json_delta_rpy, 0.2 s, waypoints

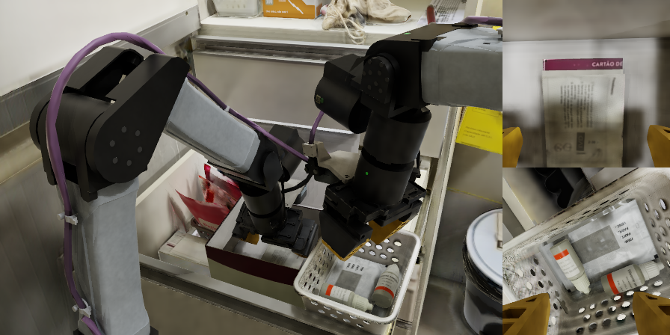R 179 -45 -148, 2 18 -98, 69 -72 -11, 52. L 328 81 -299, 32 -9 -94, -27 -96 0, 82. Camera -241 -10 239, 82 18 -54, 16 -98 -9

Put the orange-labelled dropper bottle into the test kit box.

{"right": {"position": {"x": -8.1, "y": 5.0, "z": 8.0}, "rotation": {"roll": 4.4, "pitch": 3.9, "yaw": 11.9}, "grip": 0.54}, "left": {"position": {"x": -11.9, "y": 2.8, "z": 47.2}, "rotation": {"roll": 0.0, "pitch": 0.1, "yaw": 0.5}, "grip": 0.87}}
